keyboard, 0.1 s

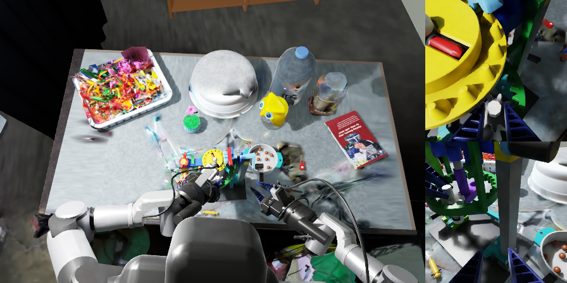R 176 1155 336, -69 32 65, 70 4 72, 29. L 38 1139 358, 53 61 59, 74 -1 -67, 24. Camera 1326, 2 91 40, 100 -2 0

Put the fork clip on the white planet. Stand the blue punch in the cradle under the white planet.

R> d4 f2 w2 e1 l1 x1
